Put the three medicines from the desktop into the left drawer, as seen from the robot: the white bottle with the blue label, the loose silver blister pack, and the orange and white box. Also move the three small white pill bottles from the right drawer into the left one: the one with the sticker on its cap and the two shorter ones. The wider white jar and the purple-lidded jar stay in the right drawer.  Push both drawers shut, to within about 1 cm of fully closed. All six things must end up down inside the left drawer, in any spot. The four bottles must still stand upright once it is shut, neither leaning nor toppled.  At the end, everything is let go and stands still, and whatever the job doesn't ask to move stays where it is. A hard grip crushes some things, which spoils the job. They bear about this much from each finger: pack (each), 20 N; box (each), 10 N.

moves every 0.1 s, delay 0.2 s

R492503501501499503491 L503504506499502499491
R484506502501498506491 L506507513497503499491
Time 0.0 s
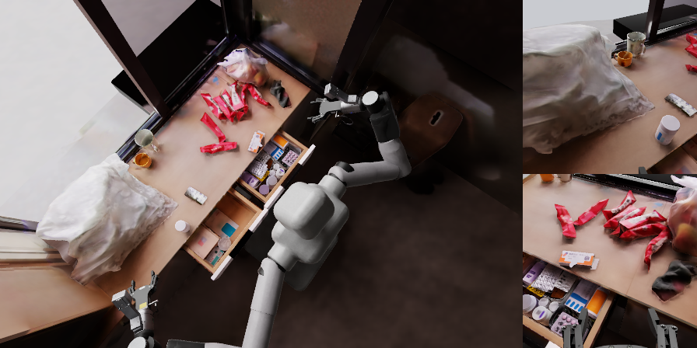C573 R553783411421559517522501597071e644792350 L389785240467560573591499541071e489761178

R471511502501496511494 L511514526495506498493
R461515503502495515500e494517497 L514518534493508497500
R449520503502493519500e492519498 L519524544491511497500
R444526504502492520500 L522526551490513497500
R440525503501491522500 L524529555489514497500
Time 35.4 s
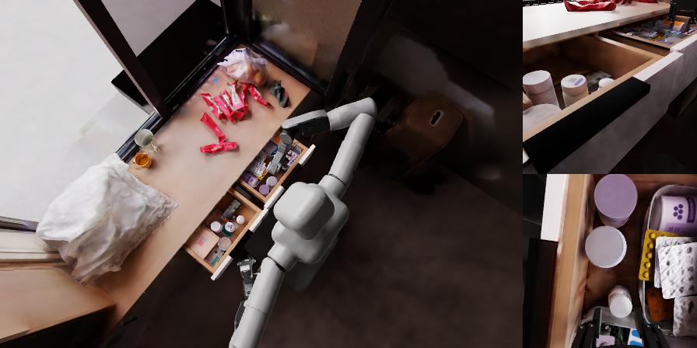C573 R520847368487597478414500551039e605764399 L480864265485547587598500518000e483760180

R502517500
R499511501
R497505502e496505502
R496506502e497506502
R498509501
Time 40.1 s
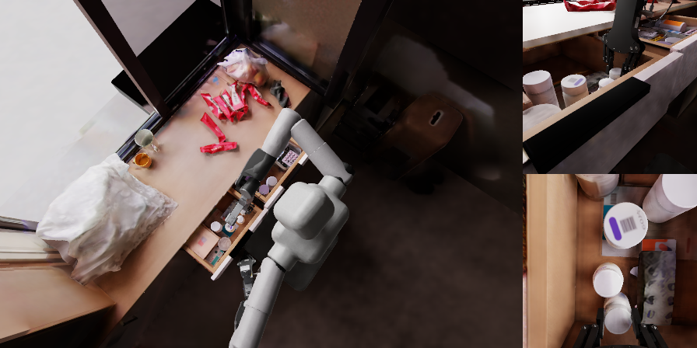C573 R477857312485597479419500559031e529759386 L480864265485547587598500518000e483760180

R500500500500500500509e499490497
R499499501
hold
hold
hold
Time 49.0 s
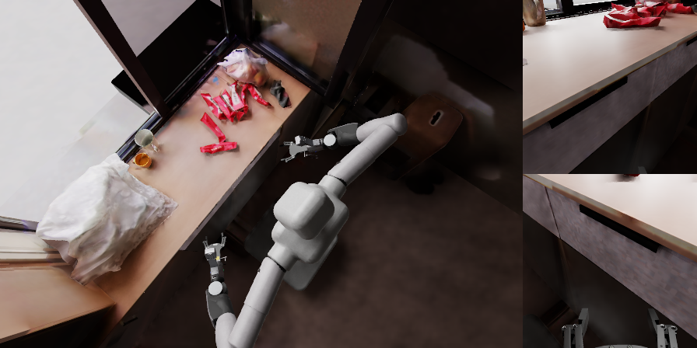C573 R526856389411546495493499600070e630761381 L443856282483546587598501518070e478763182

R502503495 L505503497
R502503496 L504503497
R502503496 L504503498
R502502497 L503502498
R501502498 L502502499
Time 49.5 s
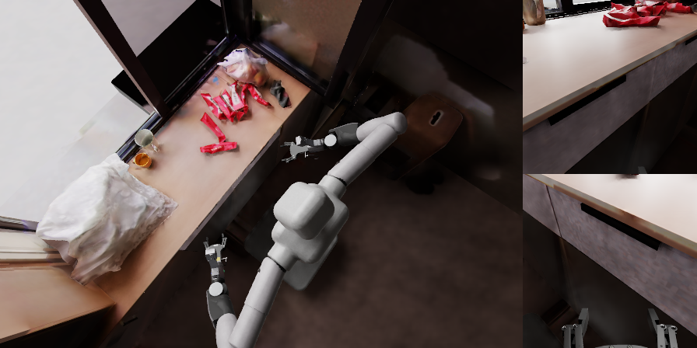C573 R527857388412547494493500600070e629760382 L444857282484546587598500518070e478763182

hold
hold
hold
hold
hold
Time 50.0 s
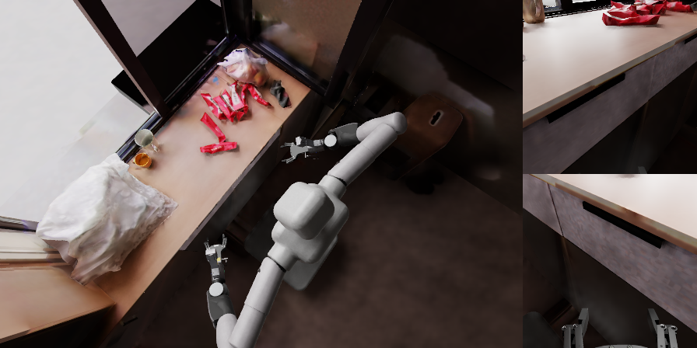C573 R527857387412547494493500600070e629760382 L444857282484547587598500518070e478763182

hold
hold
hold
hold
hold
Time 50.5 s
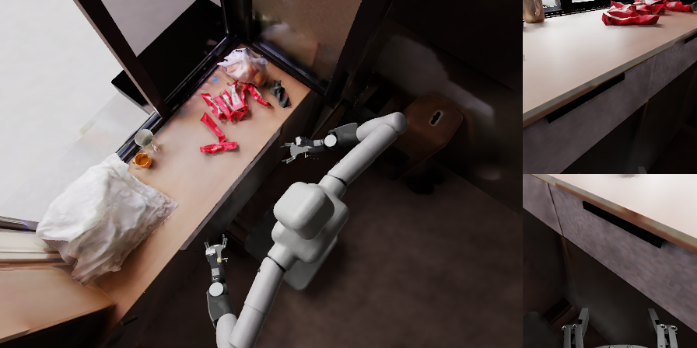C573 R527857387412547494493500600070e629760382 L444857282484547587598500518070e478763182

hold
hold
hold
hold
hold
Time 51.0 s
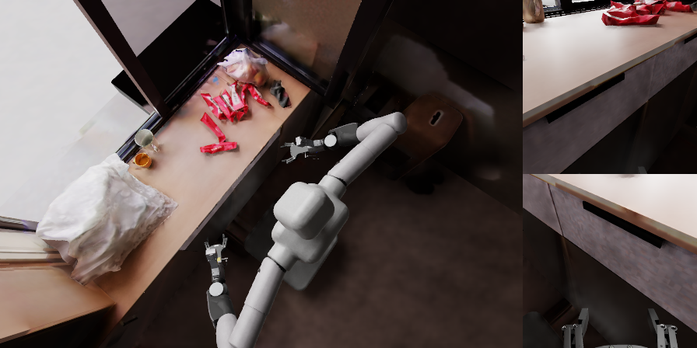C573 R527857387412547494493500600070e629760382 L444857282484547587598500518070e478763182

done
